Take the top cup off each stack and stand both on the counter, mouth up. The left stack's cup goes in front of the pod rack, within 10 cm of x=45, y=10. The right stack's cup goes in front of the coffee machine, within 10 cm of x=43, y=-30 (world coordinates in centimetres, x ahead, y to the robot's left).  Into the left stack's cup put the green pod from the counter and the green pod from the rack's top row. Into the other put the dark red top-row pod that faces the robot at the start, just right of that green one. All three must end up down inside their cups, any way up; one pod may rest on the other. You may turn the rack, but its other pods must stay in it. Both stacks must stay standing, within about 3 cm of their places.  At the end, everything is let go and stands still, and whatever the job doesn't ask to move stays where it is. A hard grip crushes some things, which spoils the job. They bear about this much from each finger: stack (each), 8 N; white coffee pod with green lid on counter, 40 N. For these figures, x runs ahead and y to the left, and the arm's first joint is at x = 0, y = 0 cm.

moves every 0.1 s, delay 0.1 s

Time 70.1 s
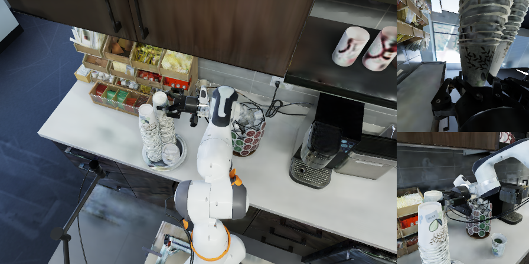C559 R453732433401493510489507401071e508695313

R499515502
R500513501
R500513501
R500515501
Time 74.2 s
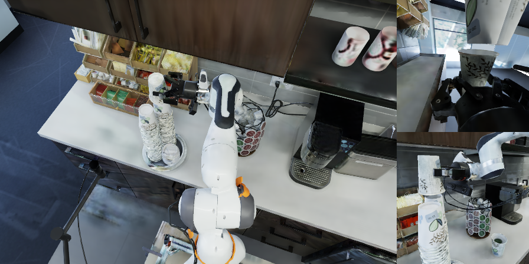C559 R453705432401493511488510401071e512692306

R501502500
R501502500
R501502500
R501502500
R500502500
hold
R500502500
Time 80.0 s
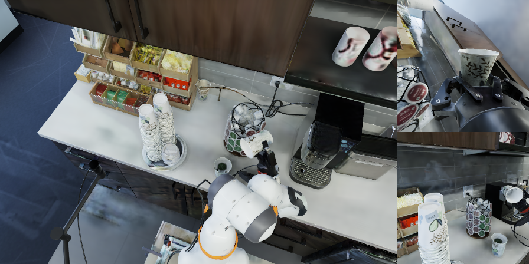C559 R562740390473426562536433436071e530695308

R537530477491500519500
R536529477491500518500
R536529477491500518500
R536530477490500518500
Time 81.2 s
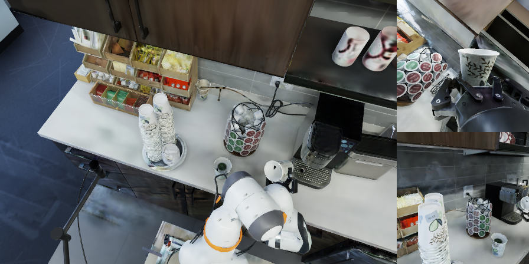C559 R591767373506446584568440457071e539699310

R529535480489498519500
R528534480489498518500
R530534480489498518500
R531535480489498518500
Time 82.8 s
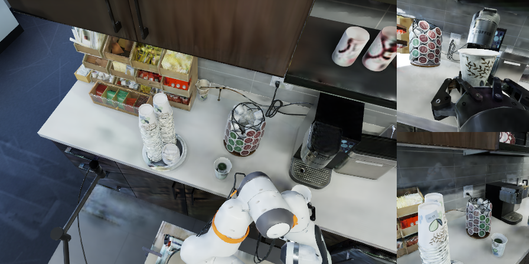C559 R617806354521496598596483479071e550706314

R510528494493498516500e511508502
R509524496494498514500e510506500
R508518496496499511500
R507516498498499508500
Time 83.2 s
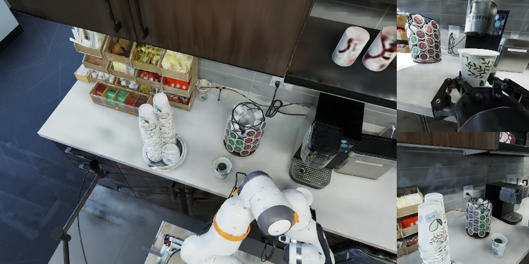C559 R618813353519505598598493481071e552708316

R506515499499499506500
R505515500499499505500
R505515500500499504500
R505515500500499504500
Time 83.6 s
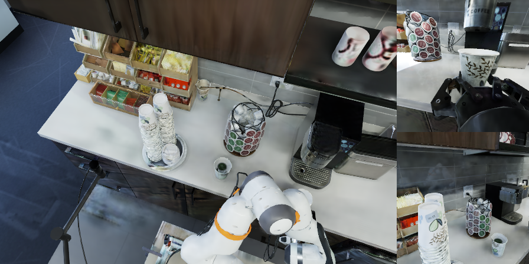C559 R618817353518507598598495482071e554710317

R505512500501500503500
R505508500501500503500
R505504501502500502500
R505502501502500502500
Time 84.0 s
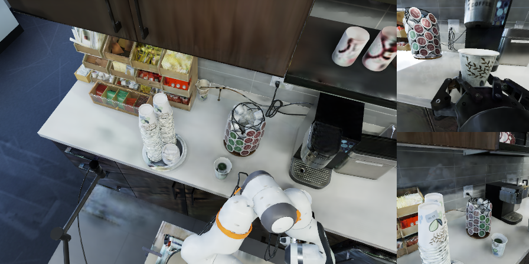C559 R618819353518509598598495483071e555711318

R505501501502501502500
R505501500502501502500
R505501500502501502500
R504501500
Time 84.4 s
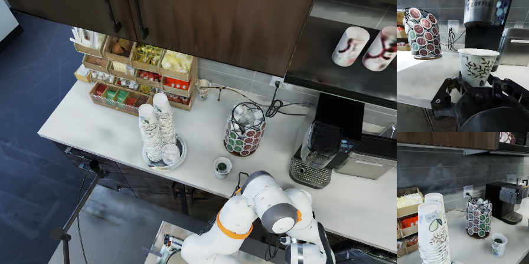C559 R619819353518508598598496483071e555711317

R503501500
hold
hold
hold
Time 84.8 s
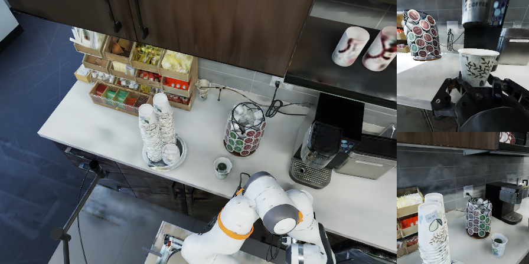C559 R620819353518507598598497482071e556712317

hold
hold
R499501500500500500514
R499501500500500500514
R499501500500500500512
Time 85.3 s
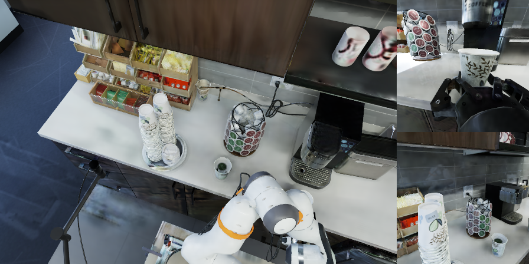C559 R620819353518507598598498482084e556712317

hold
R500498501
R500497501
R500498501
R500498501
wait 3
R497495487
R495491475
R492477461
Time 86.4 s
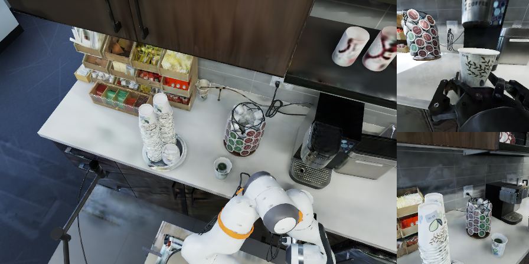C559 R620819352518507598598497482085e556712316

R489465451
R489457457505501499500
R489453468511502498500
R486447481519501498479
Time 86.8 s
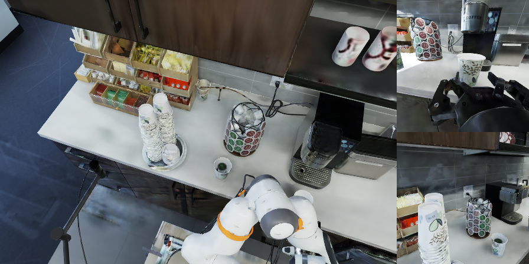C559 R620810340518504598598496482085e556708311

R482443488523501498479e501486466
R473441504524499498482e493482467
R466440518524497498493
R462449530518496499500
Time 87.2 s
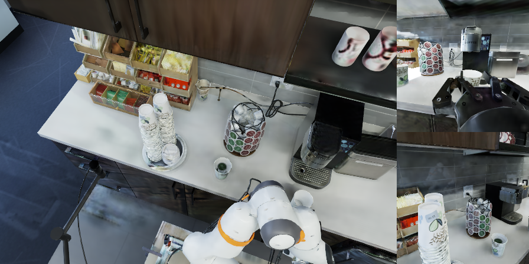C559 R615794339518481597598500482064e555705305

R461460534513496499500
R463467535509497500500
R471477526505498500500
R472483527502498501500
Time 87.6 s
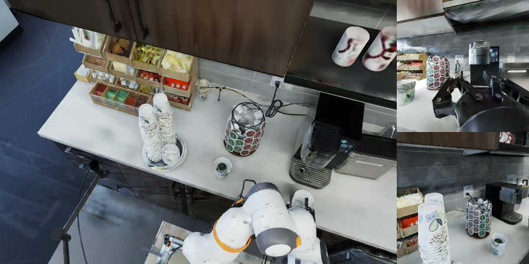C559 R606784349511470595599502489064e550700301

R471485529500498501500
R468485534499497502500
R473487528
R472486528498497503500
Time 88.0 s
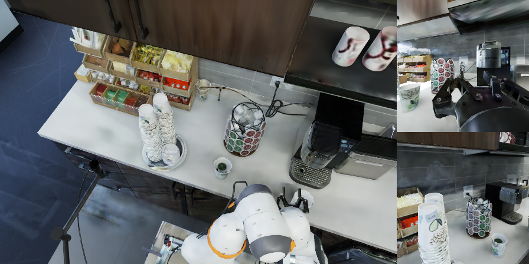C559 R598780358507470595600502493064e543695296

R471487529497496503500
R468486533496495504500
R473487526497496503500
R472487527495495504500
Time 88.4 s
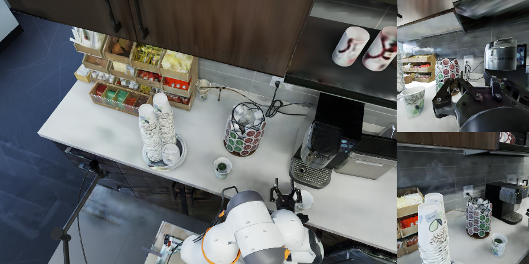C559 R591778368502473596600503499064e536692288

R470489528492495504500
R467488532490493504500
R471488525492495503500
R470487525491495502500
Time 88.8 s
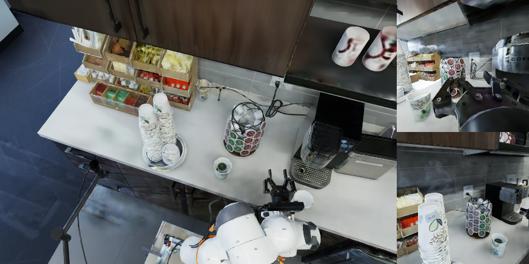C559 R584775377496481598600506506064e529689279

R469489526489494501500e473498461
R466490531487493501500e474500464
R472491524489495501500
R475491525489496499500
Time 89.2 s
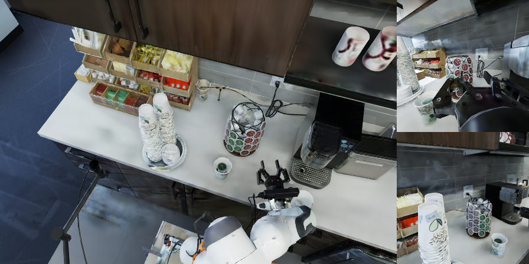C559 R575772386489492599599508512064e522689270

R476491528488497498500
R474492532486496497500
R478493528488497498500
R482493525490498497500
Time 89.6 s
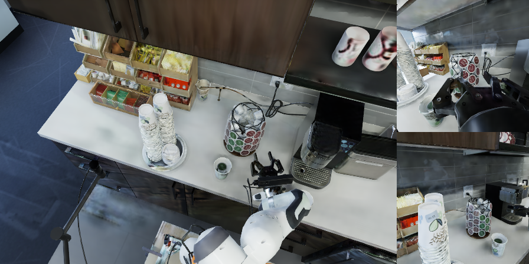C559 R568770395484503599599507516064e518689266

R488495521492500496500
R490497519493501495500
R492497517493501496500
R493498514494501496500
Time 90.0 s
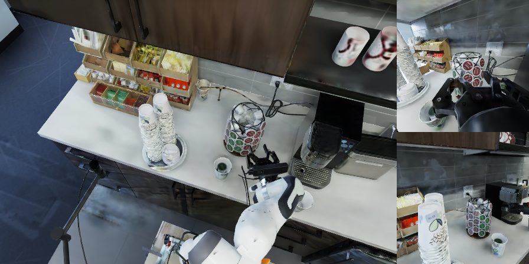C559 R563768402484510598599504516064e517689265

R495498511495501497500
R496499509495501497500
R497499508495501498500
R497499508495501498500
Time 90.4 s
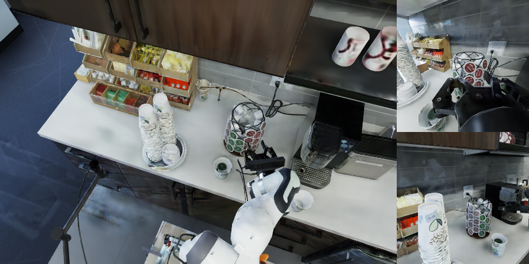C559 R562767405484513598599502516064e516689266

R497499508496501498500
R498500506497501498500
R499501503497501498500
R501502501497501499500
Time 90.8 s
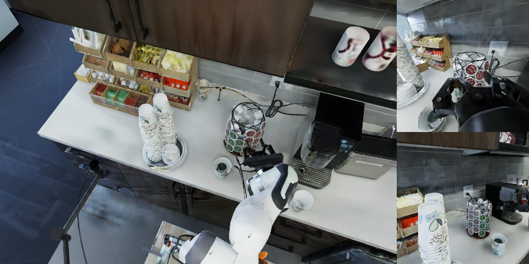C559 R561766407484515598599501516064e516689266

R501502500498501499500
R501502500
R501502500
hold
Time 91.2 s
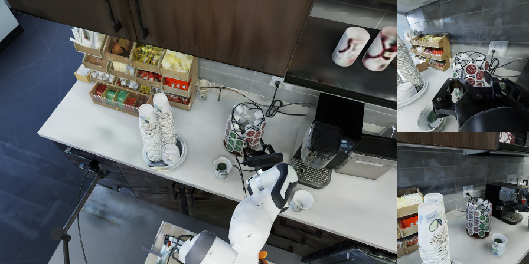C559 R561767407484516597599501516064e516689266

hold
hold
hold
hold
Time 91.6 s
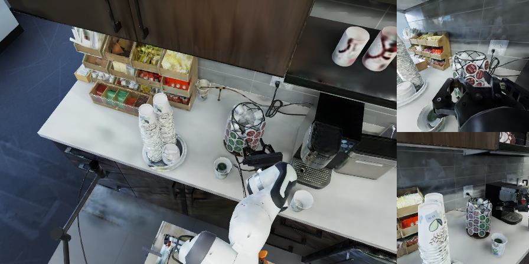C559 R561767407485517597599501515064e516689266

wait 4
R499503508500501500500
R497504515500502500500
R496506520
R497508520
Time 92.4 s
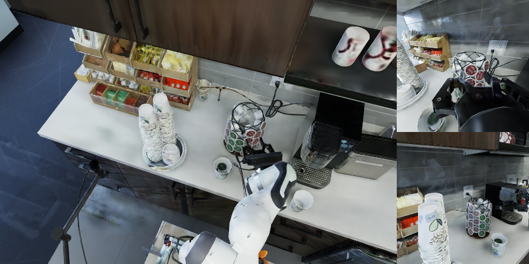C559 R560766409486516598599503513064e517688267

R499509519498501497500
R500510518498501497500
R500509517499500497500
R500508515499500497500
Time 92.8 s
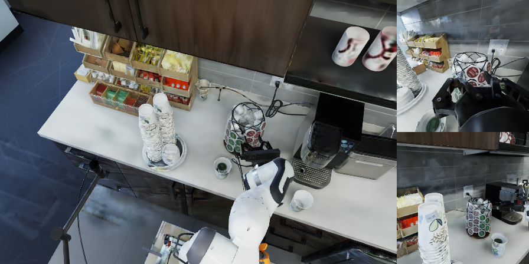C559 R559767412487516598599504512064e517688270

R501508515499500496500
R501507515499499496500
R500507514499499496500
R501507512499499497500
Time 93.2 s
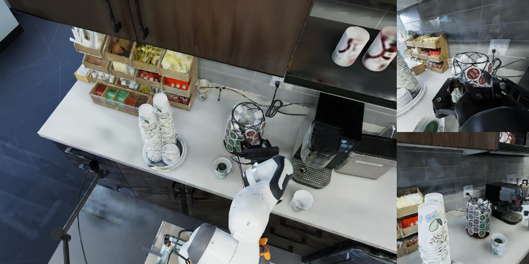C559 R559768415487517598599503512064e518688272

R501507509499500497500
R501506507
R501506506500500497500
R500505505500499497500
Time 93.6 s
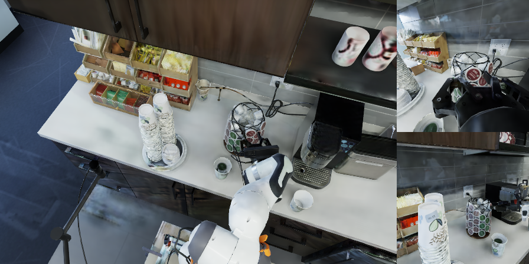C559 R559768416487517598599503512064e518688274

R500505505500499497500
R500505505
R501503504
R502502502
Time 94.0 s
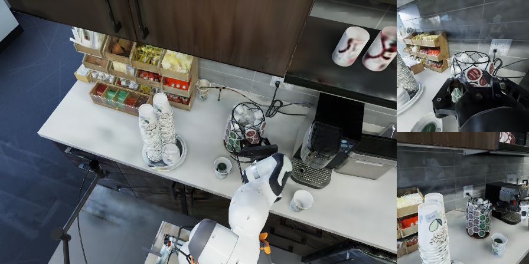C559 R559769417487518598599501513064e518688275

hold
R502498499
R501498498
R500498498
